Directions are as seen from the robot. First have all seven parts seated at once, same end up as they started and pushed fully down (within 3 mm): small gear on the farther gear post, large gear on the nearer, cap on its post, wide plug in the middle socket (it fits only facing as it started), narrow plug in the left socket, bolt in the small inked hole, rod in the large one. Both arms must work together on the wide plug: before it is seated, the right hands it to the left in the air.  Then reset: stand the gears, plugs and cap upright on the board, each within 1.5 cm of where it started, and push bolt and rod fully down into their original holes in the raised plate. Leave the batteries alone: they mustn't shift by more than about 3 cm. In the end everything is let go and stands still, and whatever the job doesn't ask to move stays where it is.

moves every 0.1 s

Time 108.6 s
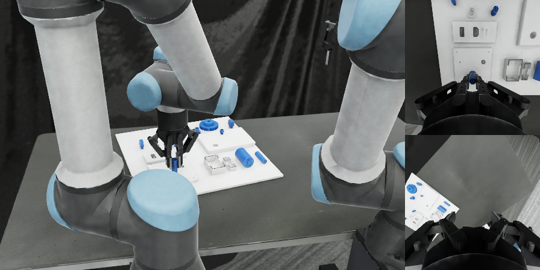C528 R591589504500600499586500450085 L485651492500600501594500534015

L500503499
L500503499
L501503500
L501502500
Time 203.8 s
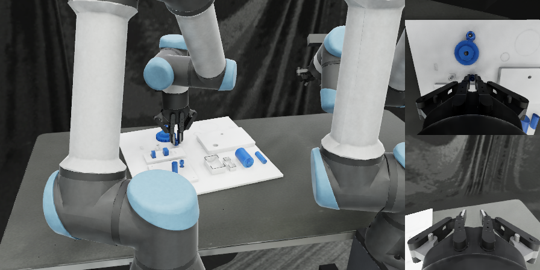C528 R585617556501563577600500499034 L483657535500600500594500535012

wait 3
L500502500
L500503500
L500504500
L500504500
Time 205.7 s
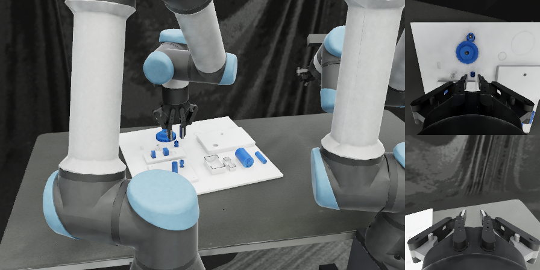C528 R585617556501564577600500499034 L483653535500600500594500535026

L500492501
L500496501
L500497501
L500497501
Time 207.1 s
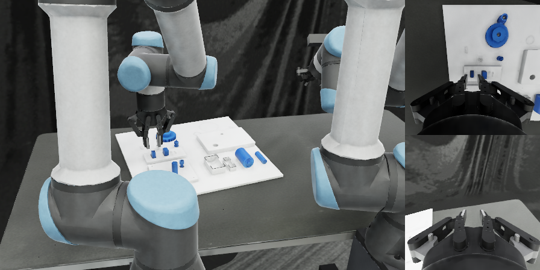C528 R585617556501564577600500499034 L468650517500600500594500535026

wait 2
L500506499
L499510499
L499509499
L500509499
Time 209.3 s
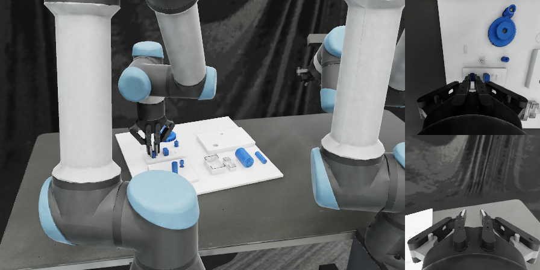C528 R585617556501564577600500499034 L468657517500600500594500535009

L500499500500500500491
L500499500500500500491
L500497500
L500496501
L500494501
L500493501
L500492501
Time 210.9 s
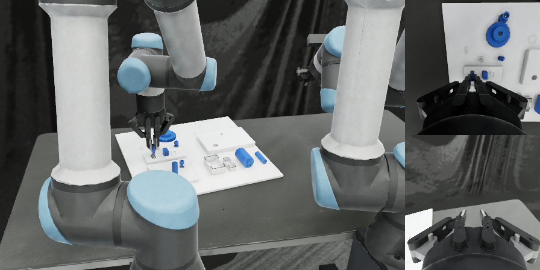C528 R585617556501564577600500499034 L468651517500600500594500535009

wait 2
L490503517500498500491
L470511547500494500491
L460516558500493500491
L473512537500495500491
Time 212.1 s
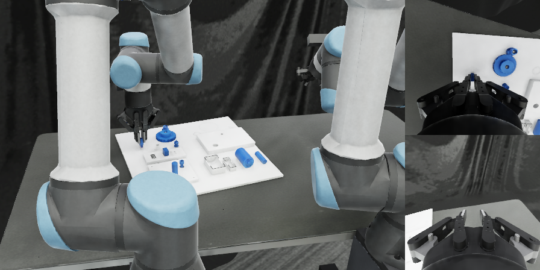C528 R585617556501564577600500499034 L457655533500600500591500541009

L500504500
L500504500
L501503499
L501502499
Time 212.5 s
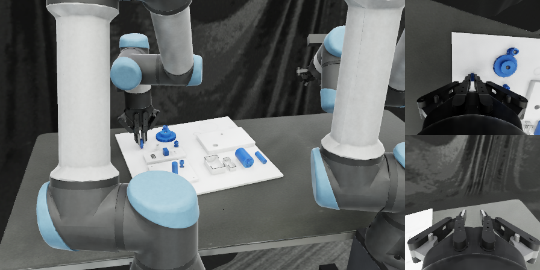C528 R585617556501564577600500499034 L457656533500600500591500541009

L500501499500500500515
L500500500500500500515
L501500500500500500515
L501500500500500500507
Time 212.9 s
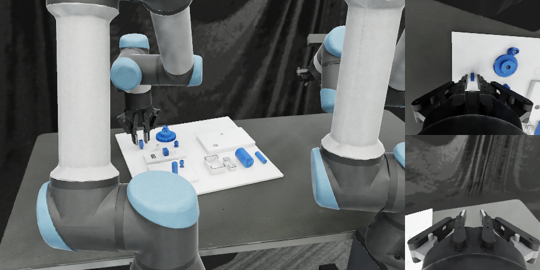C528 R585617556501564577600500499034 L457656533500600500591500541024

L500495500
L500490500
L500486500
L500485501
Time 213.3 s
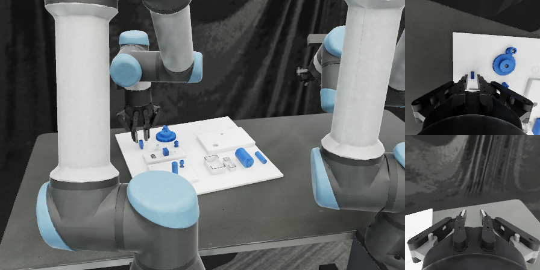C528 R585617556501564577600500499034 L458653533500600499591500541024

L500490501
L500494501
L500497501
L500497501
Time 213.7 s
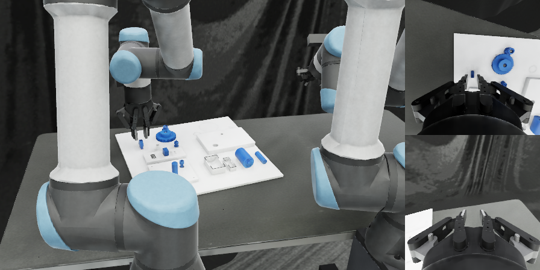C528 R585617556501564577600500499034 L458652533500600500591500541024

L500498501
hold
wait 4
L509498517500501500500
L530497554500504500500
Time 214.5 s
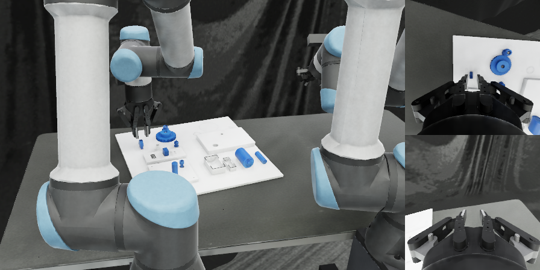C528 R585617556501564577600500499034 L459651537500600500591500540024

L551497584500506500500
L551500576500506500500
L529503538499503500500
L509503509
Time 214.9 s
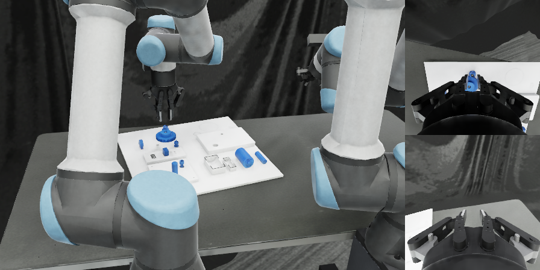C528 R585617556501564577600500499034 L473649559500600500594500535024

L501503499
L501503499
L501503499
L501503499
L500502499
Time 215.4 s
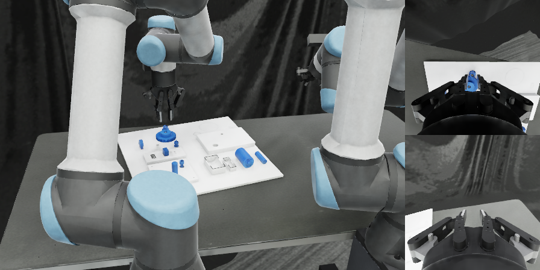C528 R585617556501564577600500499034 L474650559500600500594500535024

L500502499
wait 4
L500505500
L500509500
L500512499
L500512499
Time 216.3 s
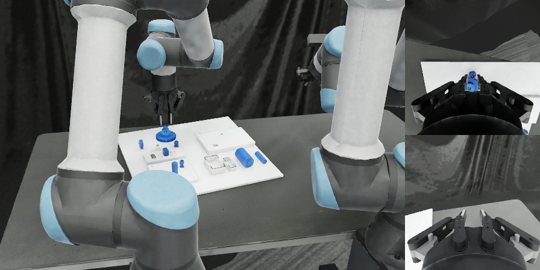C528 R585617556501564577600500499034 L473653559500600500594500535024

L500508500
L500506500
L500504500
L500505500
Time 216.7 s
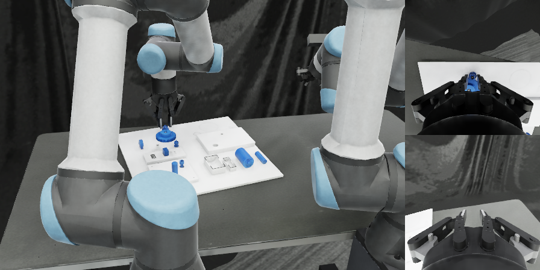C528 R585617556501564577600500499034 L473655558500600499594500535024

L500505501
L500503501
hold
hold
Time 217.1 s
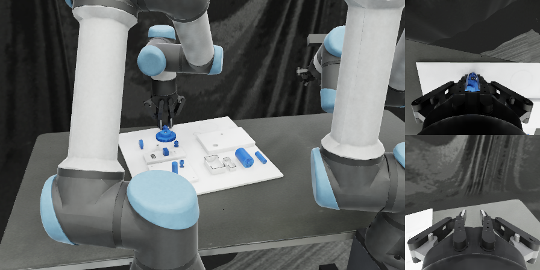C528 R585617556501564577600500499034 L473657558500600499594500535024

hold
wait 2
L500499500501500500476
L500499500501500500476
L500499500500500500477
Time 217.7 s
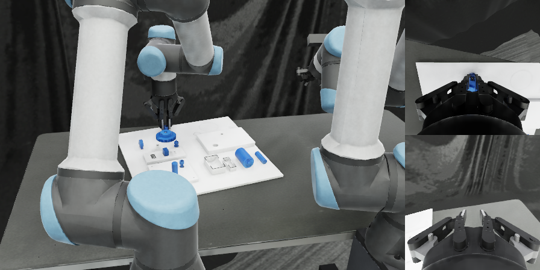C528 R585617556501564577600500499034 L474657558500600500594500535014

L500499500500500500486
L500500500500500500486
L500500500500500500486
hold
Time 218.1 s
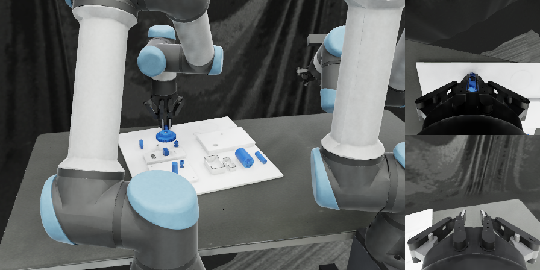C528 R585617556501564577600500499034 L474656558500600500594500535014

hold
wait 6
L500497500
L500495500
L500493501
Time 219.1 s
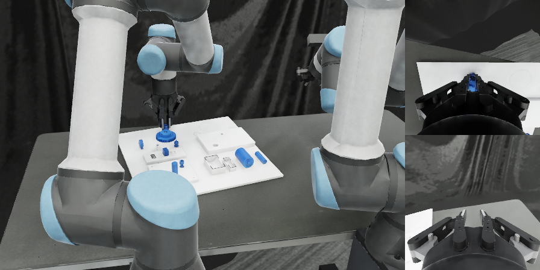C528 R585617556501564577600500499034 L474656558500600499594500535014

L500493501
L500492501
L500492500
L500491500
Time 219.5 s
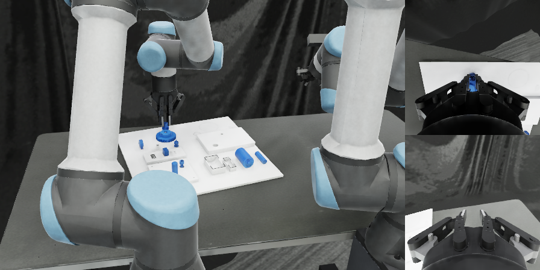C528 R585617556501564577600500499034 L474654558500600499594500535014

L500491500
L500488500
L500486500
L500489500
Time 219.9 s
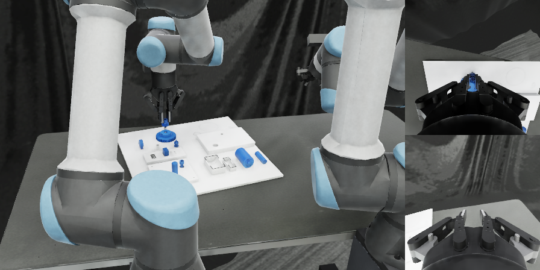C528 R585617556501564577600500499034 L474650558500600499594500535014

L500494501
L500498501
L500498501
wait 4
L526505498
L574517491
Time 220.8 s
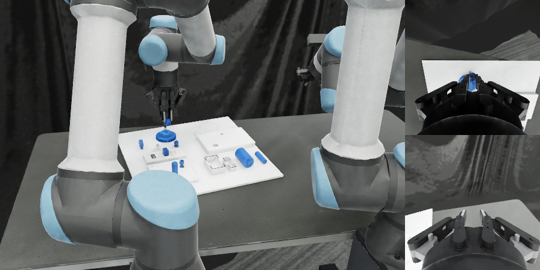C528 R585617556501564577600500499034 L479650558500600500594500535014

L593523486
L561516489
L518507496
L500503499
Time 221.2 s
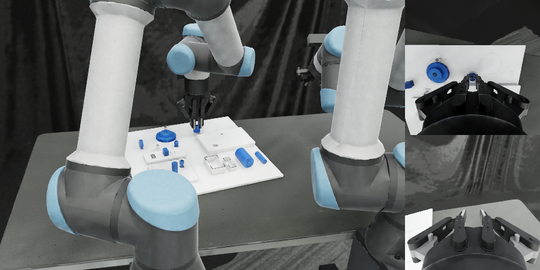C528 R585617556501564577600500499034 L498654555500600500594500535014

L500503499
L500503499
L500503499
L500502499
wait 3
L500502500
L500503500
L500503500
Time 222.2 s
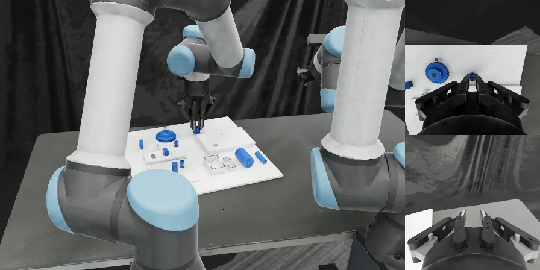C528 R585617556501564577600500499034 L498656555500600500594500535014

L500503499
hold
hold
L500500500500500500514
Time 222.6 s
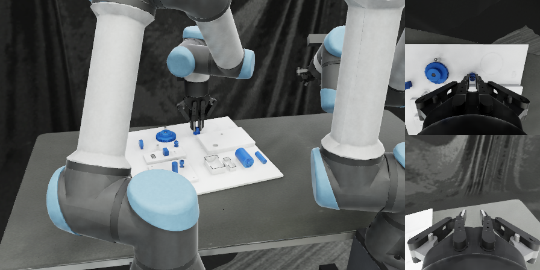C528 R585617556501564577600500499034 L498656555500600500594500535014

L500500500500500500514
L500500500500500500514
L500500500500500500507
L500494500500500500511
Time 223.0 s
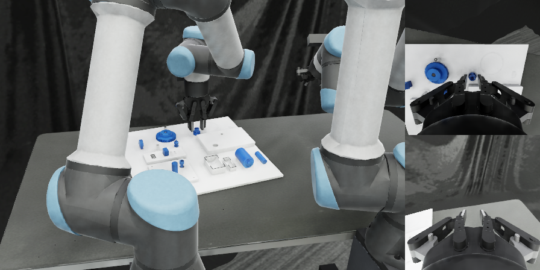C528 R585617556501564577600500499034 L498656555500600500594500535028

L500489500500500500511
L500485500500500500518
L500485501501500500508
L501489502501500500507
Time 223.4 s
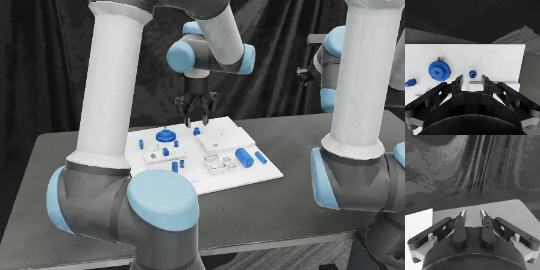C528 R585617556501564577600500499034 L498653555500600499594500535046

L501493502
L500496501
L500496501
L500496501
L500497501
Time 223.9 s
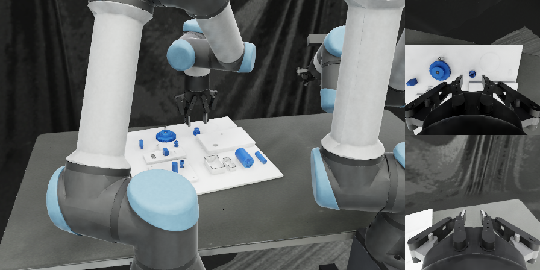C528 R585617556501564577600500499034 L499652555500600500594500535046

hold
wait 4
L474499495
L428498483
L410497476
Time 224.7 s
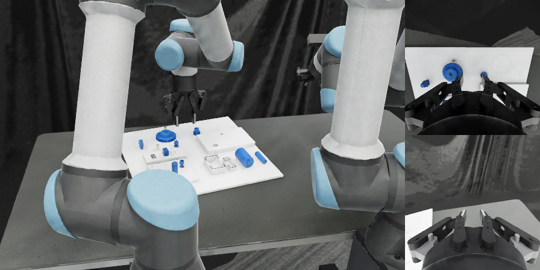C528 R585617556501564577600500499034 L489651553500600500594500535046

L441498482
L482500493
hold
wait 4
L499505500
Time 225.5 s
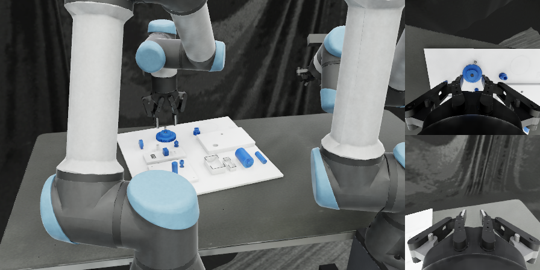C528 R585617556501564577600500499034 L475650549500600500594500535046

L499509500
L499513499
L500514499
L500512499
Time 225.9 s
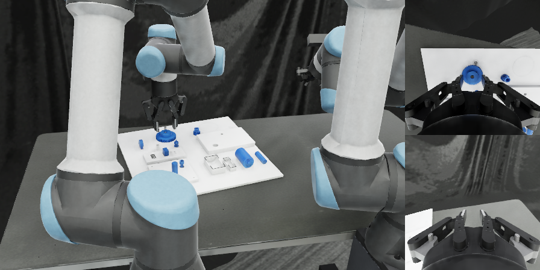C528 R585617556501564577600500499034 L475654549500600501594500535046

L500510499
L500508499
L500508499
L500506500499500500492
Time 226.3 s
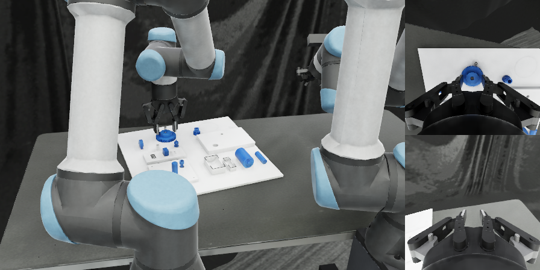C528 R585617556501564577600500499034 L475656549500600501594500535046

L500504499499500500492
L500503499499500500492
L500502499
hold
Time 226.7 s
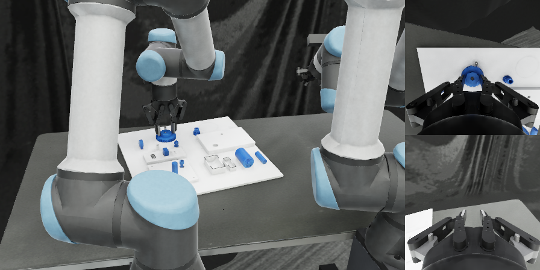C528 R585617556501564577600500499034 L475656548500600500594500535038

hold
L500501500500500500462
L500500500500500500462
L500500500500500500463
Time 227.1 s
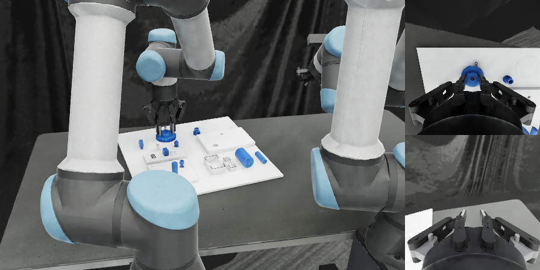C528 R585617556501564577600500499034 L475656548500600500594500535031

L500500500500500500469
L500500500500500500469
L500500500500500500469
L500497500
L500495501
L500493501
L500492501
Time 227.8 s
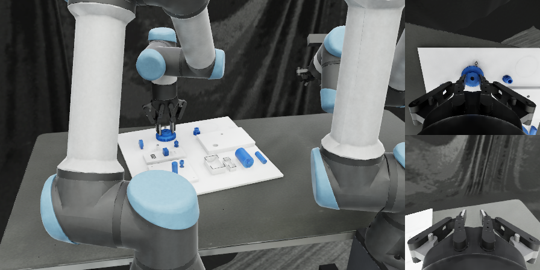C528 R585617556501564577600500499034 L475656548500600499594500535031

L500491500
L500490501
L500490501
L500490501
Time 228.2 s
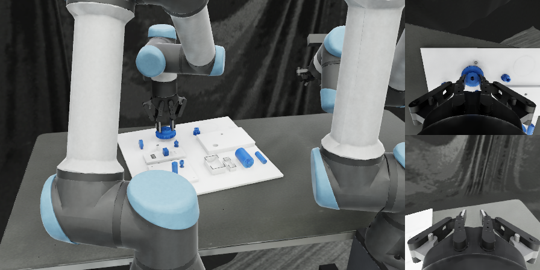C528 R585617556501564577600500499034 L475653548500600499594500535031

L500486501
L500482501
L500483501
L500489500
